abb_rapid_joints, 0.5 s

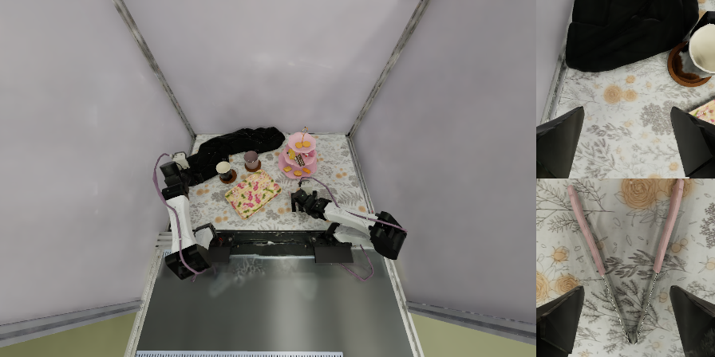R joints 50 62 26 -24 26 37, 184 -168 52, 62 7 -78, 11 -99 0, 85. L joints 22 52 52 -36 8 5, 263 397 224, 79 18 -59, 23 -97 0, 85. Camera -168 3 961, 49 2 -87, 0 -100 -2
T_ROB_R: MoveAbsJ [49.8,62.3,26.3,-24.1,25.6,36.6], vmax, fine, tool0;
T_ROB_R: g_MoveTo 84.7;
T_ROB_L: MoveAbsJ [21.8,52.3,51.7,-35.9,8.3,5.3], vmax, fine, tool0;
T_ROB_L: g_MoveTo 84.8;

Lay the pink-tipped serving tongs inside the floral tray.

T_ROB_R: MoveAbsJ [50.4,66.8,16.7,-4.7,29.2,33.7], vmax, fine, tool0;
T_ROB_R: g_MoveTo 84.8;
